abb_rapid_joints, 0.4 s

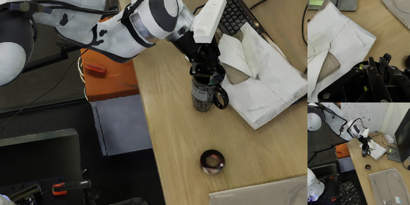R joints 40 17 -9 -119 -60 140 -71, 599 250 178, 58 -35 -74, -52 -86 0, 15. Camera 318 -324 1011, 10 53 -84, 98 -19 0
MoveAbsJ [39.8,16.6,-8.7,-119.3,-60.5,139.7,-71.2], vmax, fine, tool0;
g_MoveTo 15.0;

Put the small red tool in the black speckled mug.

MoveAbsJ [40.2,16.9,-8.9,-118.9,-60.5,139.7,-71.2], vmax, fine, tool0;
g_MoveTo 20.3;
